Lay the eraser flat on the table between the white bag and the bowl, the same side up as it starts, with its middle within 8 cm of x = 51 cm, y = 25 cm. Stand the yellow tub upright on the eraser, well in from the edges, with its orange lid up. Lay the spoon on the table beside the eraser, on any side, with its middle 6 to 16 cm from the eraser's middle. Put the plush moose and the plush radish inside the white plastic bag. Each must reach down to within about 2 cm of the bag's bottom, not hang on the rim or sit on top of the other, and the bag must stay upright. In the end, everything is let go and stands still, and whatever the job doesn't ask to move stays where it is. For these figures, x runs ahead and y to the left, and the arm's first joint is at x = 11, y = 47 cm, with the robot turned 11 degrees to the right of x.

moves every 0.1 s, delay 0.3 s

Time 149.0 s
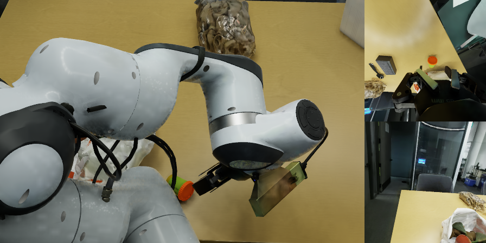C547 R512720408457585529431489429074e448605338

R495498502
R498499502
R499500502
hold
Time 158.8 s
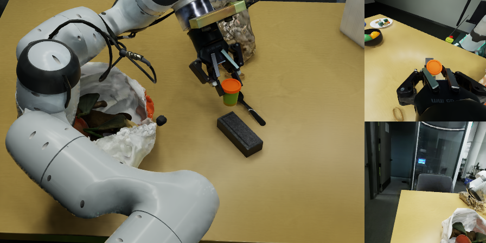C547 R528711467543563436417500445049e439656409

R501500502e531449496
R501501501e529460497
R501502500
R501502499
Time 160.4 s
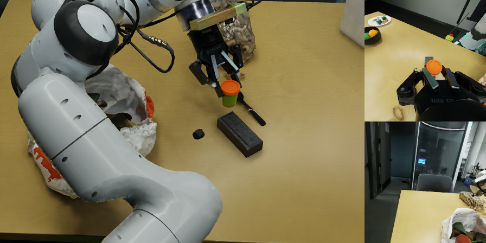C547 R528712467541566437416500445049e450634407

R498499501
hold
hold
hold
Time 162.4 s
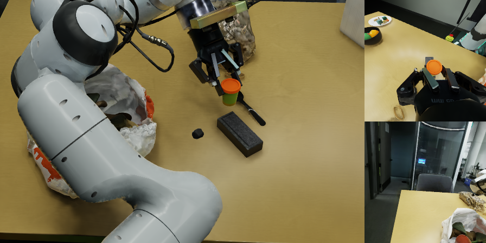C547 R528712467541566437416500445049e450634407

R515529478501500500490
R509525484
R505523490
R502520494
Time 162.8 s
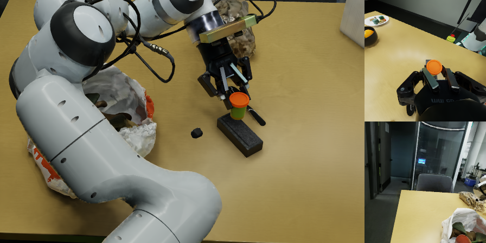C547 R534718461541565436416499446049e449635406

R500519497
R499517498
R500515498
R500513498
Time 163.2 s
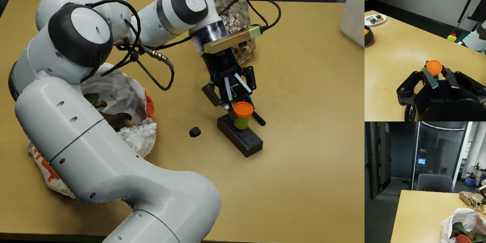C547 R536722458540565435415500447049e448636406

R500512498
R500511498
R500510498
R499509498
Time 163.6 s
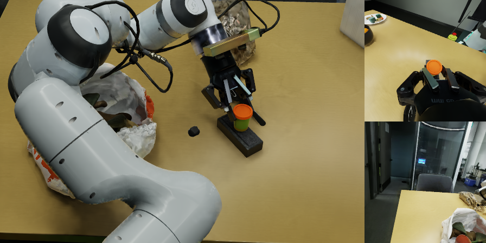C547 R536723458541564435415500447049e448637407

R499505498
R498502499
R498500499
R498500499
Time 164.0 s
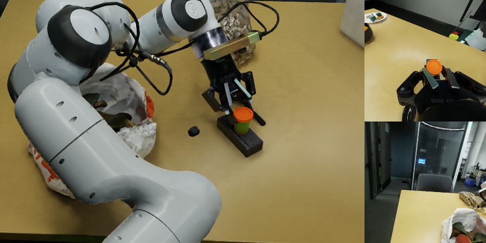C547 R536726457541565436416500445049e448637407

R498500499
R498500499
R498500499
R498500500
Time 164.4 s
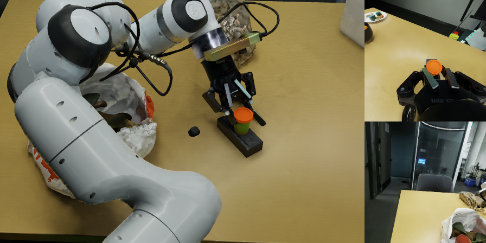C547 R536726457541565436416500445049e448637407

hold
hold
hold
hold
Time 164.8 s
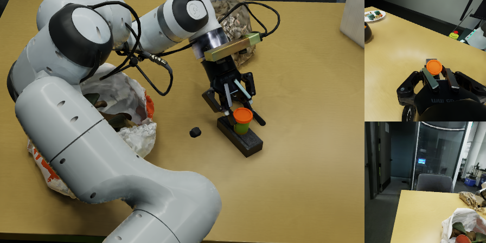C547 R536726457540566437416500446049e448636406

hold
hold
R500500500500500500526
R500499500500500500526
R500500500500500500526
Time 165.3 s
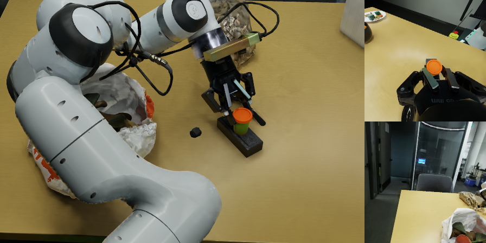C547 R535726457541566437416500446049e448636406

R501499500500500500519
R500494503500500500510
R499490505
R495482510
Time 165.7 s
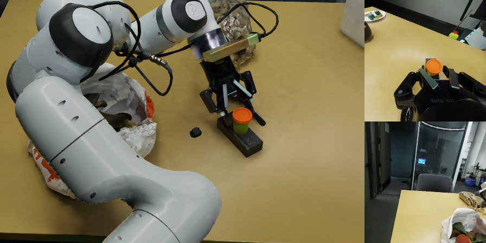C547 R535727457541566437416499446068e448636406

R493475515
R490462519
R489452522
R490443520
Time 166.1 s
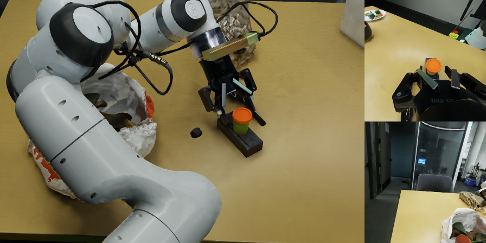C547 R534726458541566437416499445074e449635406

R491438518
R494443512
R497449507
R499465503
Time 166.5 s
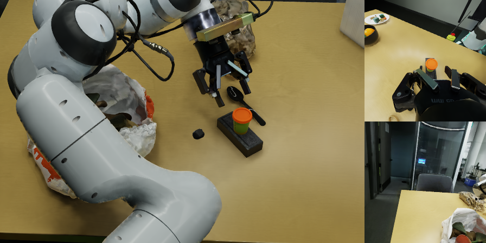C547 R531714464541566437416500445074e450633405

R500478501
R500488500
R501492499
R501493500
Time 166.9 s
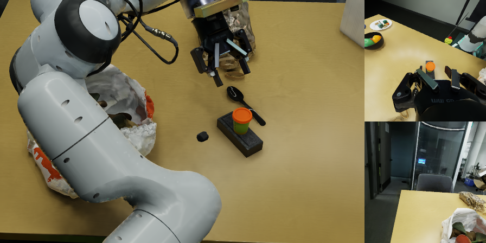C547 R530702466540567438416501446074e452629404

R502495501
R502497501
R502499501
hold
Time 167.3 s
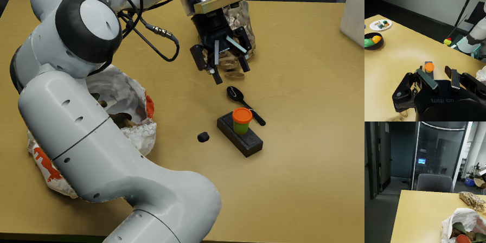C547 R529700466540567437416499446074e452628404

hold
hold
hold
hold
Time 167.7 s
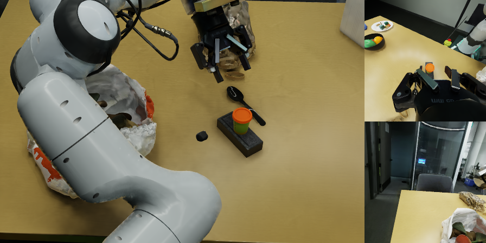C547 R530699466541566436416499445074e452629404

hold
hold
hold
R498501500
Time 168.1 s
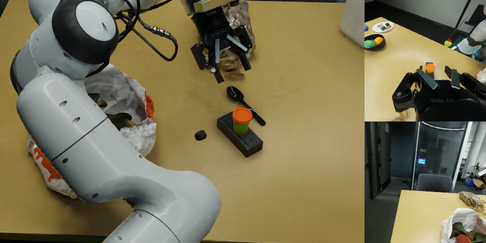C547 R530699466542565436416500445074e451630404

R498501500
R498501500
hold
hold
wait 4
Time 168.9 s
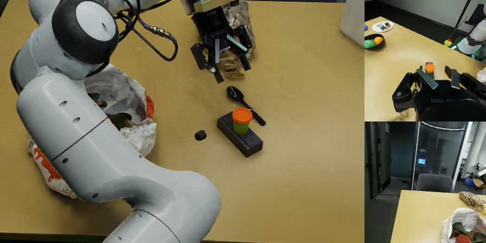C547 R530699466541565436416500445074e451630404

hold
hold
hold
hold
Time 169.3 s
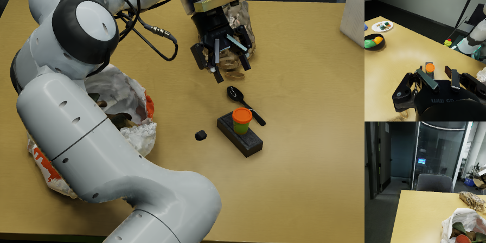C547 R530699466541565436416500445074e451630404

done
